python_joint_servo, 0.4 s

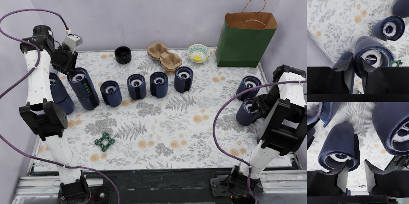R joints -29 100 80 -72 2 61, 266 -429 112, -4 -3 -100, -100 2 4, 35. L joints 9 125 138 -79 21 39, 469 340 223, 45 -30 -85, -57 -82 -1, 17. Camera -178 11 952, 54 -1 -84, -6 -100 -3
right.servo_j([-0.513, 1.739, 1.399, -1.256, 0.041, 1.073])
right.gripper.move(0.035)
left.servo_j([0.152, 2.176, 2.412, -1.378, 0.365, 0.687])
left.gripper.move(0.017)

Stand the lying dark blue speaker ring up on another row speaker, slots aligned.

right.servo_j([-0.510, 1.764, 1.400, -1.254, 0.041, 1.076])
left.servo_j([0.151, 2.174, 2.397, -1.363, 0.362, 0.679])
left.gripper.move(0.035)
